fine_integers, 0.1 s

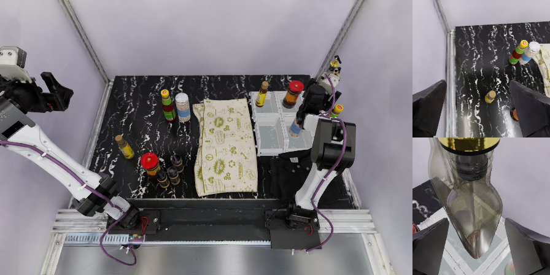R 500 -489 162, 73 -67 -14, -67 -74 3, 78. L 249 439 475, 95 -9 -30, -9 -100 1, 86. Camera -189 13 951, 51 1 -86, 0 -100 -1
49991,-48863,16231,19320,-7258,16536,7764,24903,43897,47524,24783,-1049,18266,8640

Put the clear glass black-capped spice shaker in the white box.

47170,-45469,20261,19192,-6977,17381,7756,24905,43895,47524,24778,-1058,18261,8640
